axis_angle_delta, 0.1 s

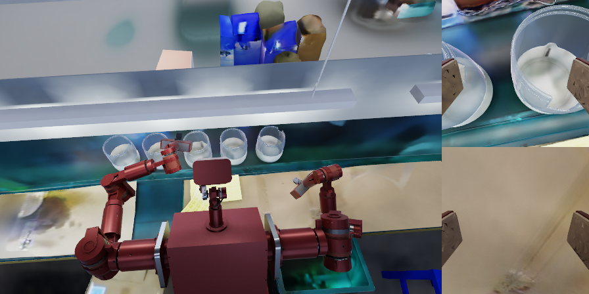R 338 -427 104, 25 -1 -97, 59 -79 16, 74. L 589 171 239, 68 -6 -73, -17 -98 -8, 74. Camera -180 -13 1280, 57 -2 -82, -6 -100 -2

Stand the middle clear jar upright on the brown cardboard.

right position: 0.0 0.0 0.0
left position: 1.1 0.0 -0.1; rotation: -0.03 1.00 0.02 0.5; gripper: 5.9
